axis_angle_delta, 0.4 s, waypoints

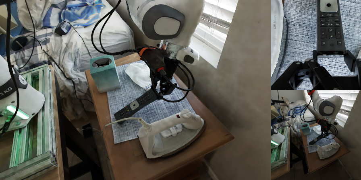R 465 -136 72, -36 0 -93, 2 100 -1, 52. Camera 280 -498 542, 19 65 -73, 90 -41 -13

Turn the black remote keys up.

position: 1.8 0.3 -4.6; rotation: 0.00 -1.00 0.00 16.0; gripper: 1.3
